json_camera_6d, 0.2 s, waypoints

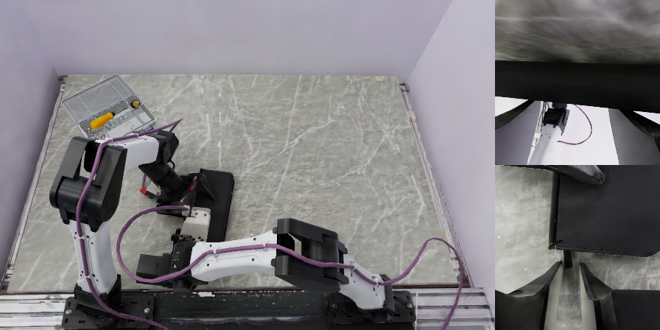R -144 218 959, -7 -24 97, 99 12 10, 17. L -115 114 1004, 49 66 57, 37 -75 55, 70. Camera 960, 4 -51 -86
{"right": {"position": [-0.144, 0.218, 0.959], "rotation": [0.141, -0.964, -0.226, 0.988, 0.122, 0.096], "gripper": 0.017}, "left": {"position": [-0.115, 0.114, 1.004], "rotation": [-0.789, 0.058, 0.611, 0.371, -0.749, 0.549], "gripper": 0.070}}

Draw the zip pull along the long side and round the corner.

{"right": {"position": [-0.138, 0.221, 0.962], "rotation": [0.135, -0.968, -0.211, 0.990, 0.121, 0.077], "gripper": 0.000}, "left": {"position": [-0.130, 0.134, 1.021], "rotation": [-0.835, 0.039, 0.550, 0.362, -0.713, 0.601], "gripper": 0.070}}
